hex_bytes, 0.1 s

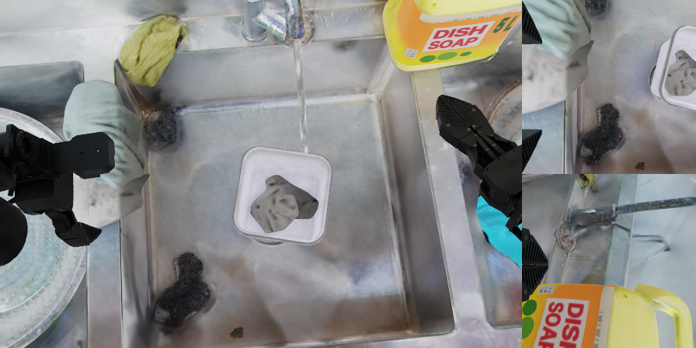R 267 834 345, -49 29 82, 86 0 51, 0. L -259 929 223, 18 98 2, 10 1 -100, 84. Camera 1229, 0 96 28, 100 0 0

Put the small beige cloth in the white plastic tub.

800800800800800800FFF7DD7C688A8098027D538C
